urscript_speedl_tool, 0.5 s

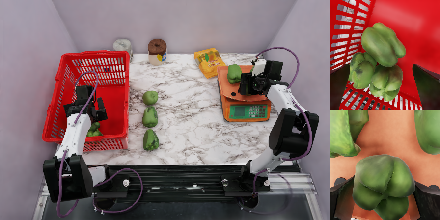R 407 830 585, -9 73 68, 99 1 12, 74. L -353 835 416, -40 81 43, 89 22 40, 103. Camera 959, 0 87 49, 100 0 0

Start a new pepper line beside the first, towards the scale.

speedl(in_tool([0.007, -0.005, -0.028, 0.02, -0.07, 0.02]), a=5) # right
rq_move(175) # right
speedl(in_tool([0.000, 0.000, 0.000, 0.00, 0.00, 0.00]), a=5) # left
rq_move(1) # left
